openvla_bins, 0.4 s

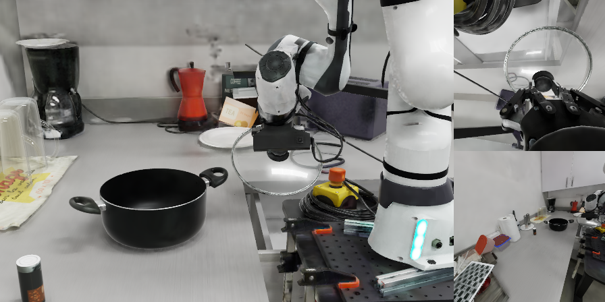R 137 -9 1409, 10 52 85, -99 2 11, 45. Camera 577, 0 -95 -32

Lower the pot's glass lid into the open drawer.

152 157 123 128 142 132 16
